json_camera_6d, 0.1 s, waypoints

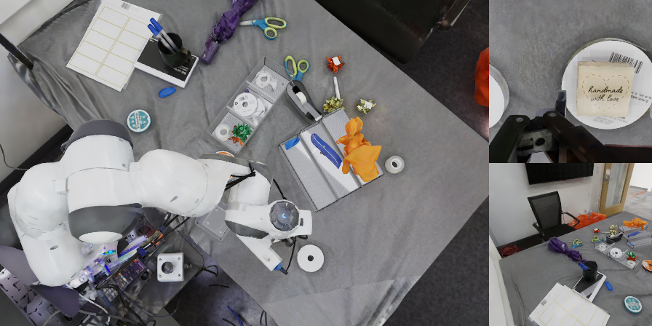R 88 200 1268, -1 24 97, -68 -71 17, 74. Camera 1351, 0 -23 -97
{"arm": {"position": [0.088, 0.200, 1.268], "rotation": [-0.729, 0.664, -0.169, -0.685, -0.708, 0.171], "gripper": 0.074}}

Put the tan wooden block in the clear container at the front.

{"arm": {"position": [0.087, 0.206, 1.294], "rotation": [-0.719, 0.675, -0.166, -0.695, -0.701, 0.161], "gripper": 0.074}}
